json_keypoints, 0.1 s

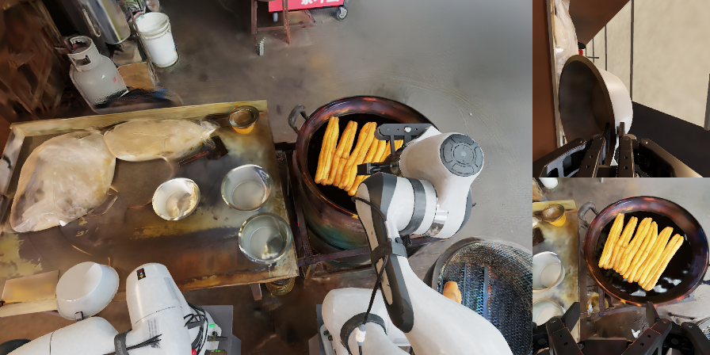R 348 -304 448, 48 1 -88, 0 -100 -2, 90. L 54 623 64, 85 13 51, -50 -6 86, 15. Camera -95 -13 1162, 52 2 -86, -1 -100 -2
{"right": {"points": [291.3, -305.6, 553.2, 348.6, -249.1, 448.6, 348.2, -358.7, 446.7]}, "left": {"points": [-48.0, 607.6, 3.5, 45.6, 621.6, 79.2, 63.2, 623.8, 48.9]}}

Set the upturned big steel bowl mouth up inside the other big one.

{"left": {"points": [-30.8, 604.6, 94.1, 71.2, 613.6, 157.6, 80.3, 615.1, 139.4]}}
